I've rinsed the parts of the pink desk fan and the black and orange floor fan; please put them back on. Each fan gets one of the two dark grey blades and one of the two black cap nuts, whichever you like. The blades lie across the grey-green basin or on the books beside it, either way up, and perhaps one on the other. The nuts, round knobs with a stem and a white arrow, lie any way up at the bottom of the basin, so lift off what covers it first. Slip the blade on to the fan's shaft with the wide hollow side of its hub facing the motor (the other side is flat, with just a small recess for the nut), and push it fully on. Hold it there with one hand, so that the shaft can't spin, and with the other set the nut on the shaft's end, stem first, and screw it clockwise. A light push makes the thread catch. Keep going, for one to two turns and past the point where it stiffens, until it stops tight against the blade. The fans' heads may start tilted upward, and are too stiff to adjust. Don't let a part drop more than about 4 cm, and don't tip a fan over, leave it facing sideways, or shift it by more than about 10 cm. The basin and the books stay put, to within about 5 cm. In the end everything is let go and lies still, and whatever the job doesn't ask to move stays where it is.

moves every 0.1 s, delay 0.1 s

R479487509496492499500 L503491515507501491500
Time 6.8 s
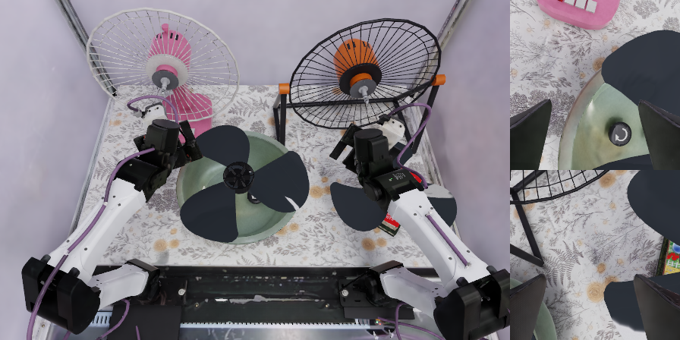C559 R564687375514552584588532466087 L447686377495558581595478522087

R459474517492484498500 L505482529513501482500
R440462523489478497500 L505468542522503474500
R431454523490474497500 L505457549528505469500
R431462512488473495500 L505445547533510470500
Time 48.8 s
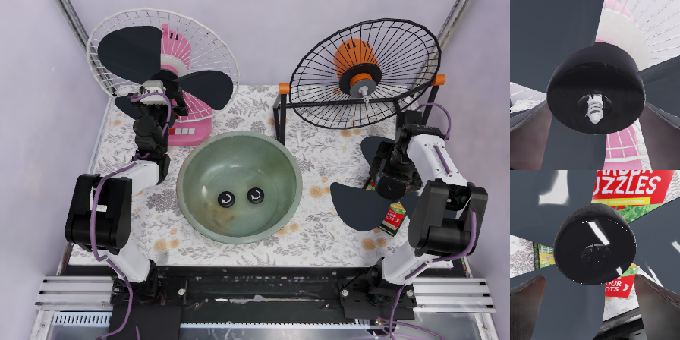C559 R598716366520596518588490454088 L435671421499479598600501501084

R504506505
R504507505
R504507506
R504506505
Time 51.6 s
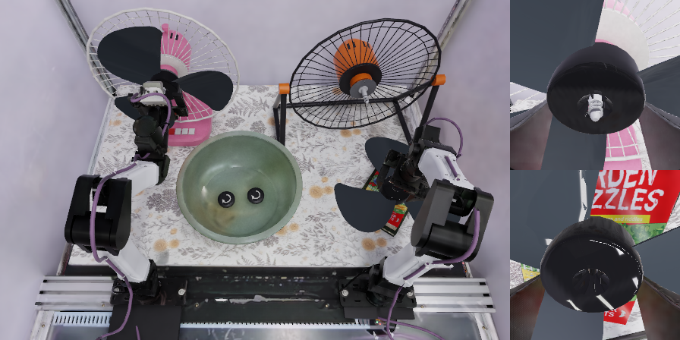C559 R602724365508596526588506453088 L435671420499479598600501501084

R500499502
hold
hold
R500500501500500500460
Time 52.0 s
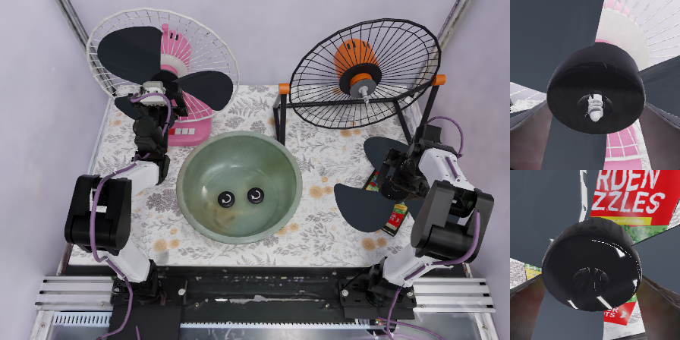C559 R602724365507596528588507454088 L435671420499479598600501501084

R500500501500500500460
R500500500500501500460
R500500500500501500460
R500500500500500500460
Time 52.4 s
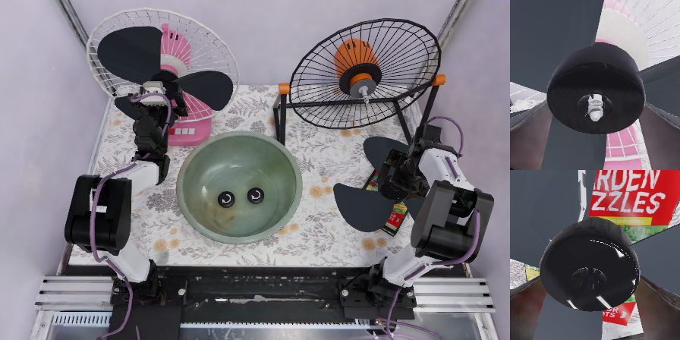C559 R602724365507596528588507454084 L435671420499479598600501501084

hold
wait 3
L500500500500500500514
hold
hold
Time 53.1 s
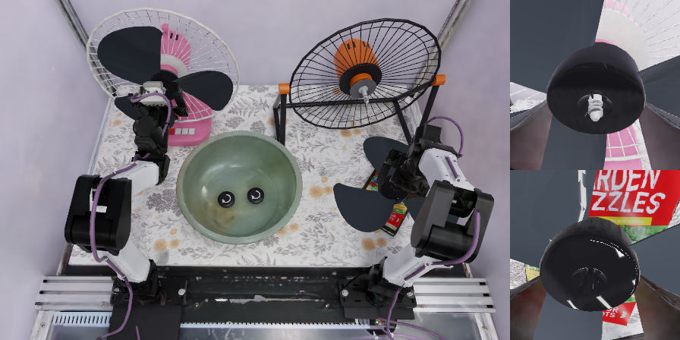C559 R602724365507596528588507454084 L435670420499478598600501501085

L500502501
L500508502
L500512503496500500500
R500484502502501499490 L500511498496500500500
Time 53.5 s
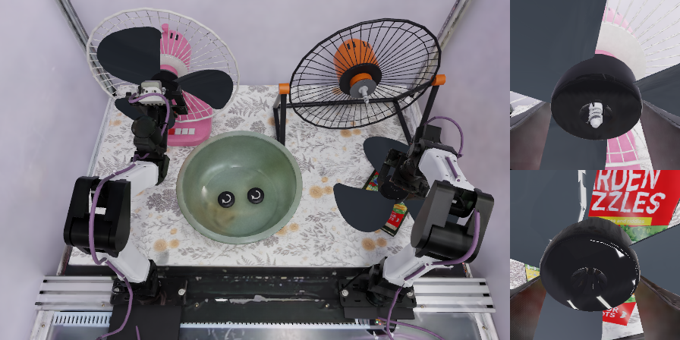C559 R602724365507596528588507454084 L435668420499476597600501501086

R500469504504502498490 L500511493496500500500
R497448505511504494490 L500511483496500501500
R495430508519506490490 L500509474
R492428506527509488490 L507508467494501501500
R490433505531511487490 L514510465490503502500
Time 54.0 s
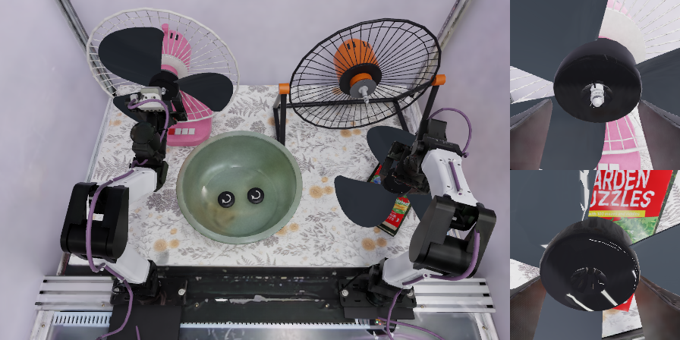C559 R601712366512591539588509453084 L435670415500478597600501501086

R491448505533513489490 L529522473481506505500
R493461506534514492490 L541535482472509507500
R494468515536512494490 L546548488465510511494
R495466525539510495490 L546554490461510513494
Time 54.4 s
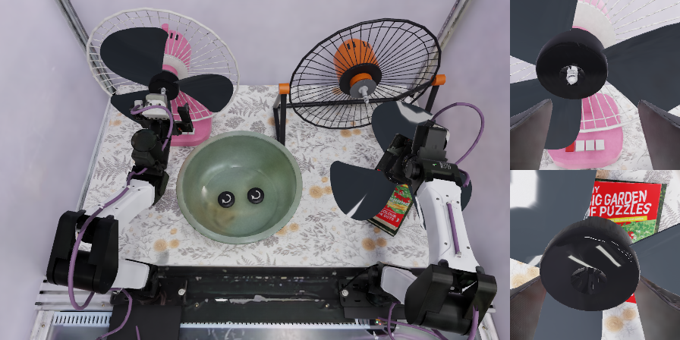C559 R595696365523573564586516451084 L443670406508488599600503492086

R492463537542504495490 L543549483461510515493
R490461544543500495490 L539545476461511517500
R488462548542495493490 L535543469461511519500
R486461548541493492490 L531542463461512520500
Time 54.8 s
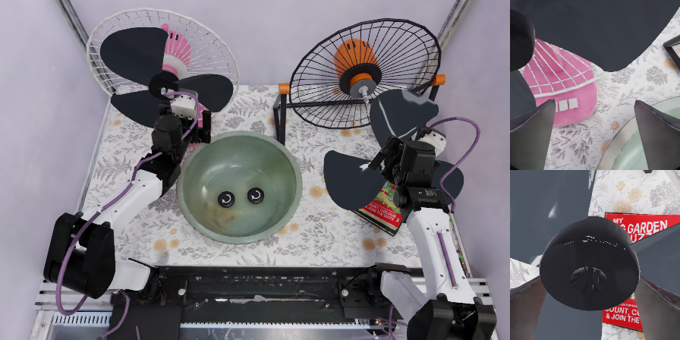C559 R590693370524550583587527458084 L459681402520522596597509478079

R483460545539490490490 L527544458460513522500
R481459541538488487490 L523549455459514523500
R479461535536486485490 L518550452458514525500
R477462529535485483490 L515547450458515525500
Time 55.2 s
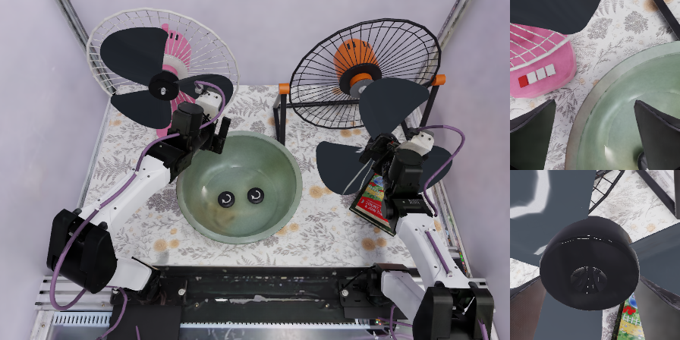C559 R585692380518525595592529475084 L469687393525553581591515462079

R476460521535485482490 L512542449459516524500
R474457515536485482490 L509539449459516524500
R475456509537487482490 L506538449459516523500
R475455506537488483490 L504536449459516523500
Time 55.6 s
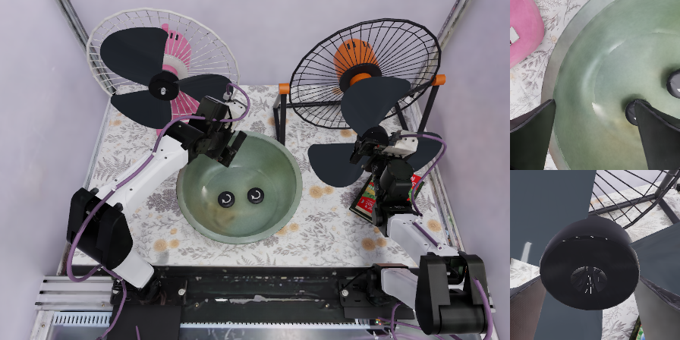C559 R579692386505504600598519494084 L475696383521581555581517444079

R479459506533490485490 L502540448459516522500
R482460507530493488490 L500542447459516522500
R488460504525495492490 L498548450464514519500
R492463500521497495490 L496551455469512516500
